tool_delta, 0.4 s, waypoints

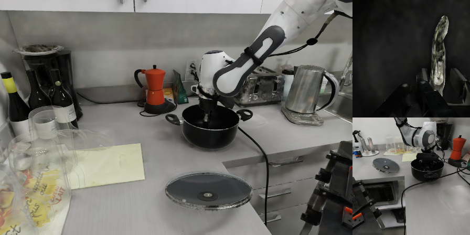R 137 484 797, 0 100 0, -20 0 -98, 36. Camera 509, 1 47 88, 100 -2 0

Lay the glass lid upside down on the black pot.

R515500326500500500499
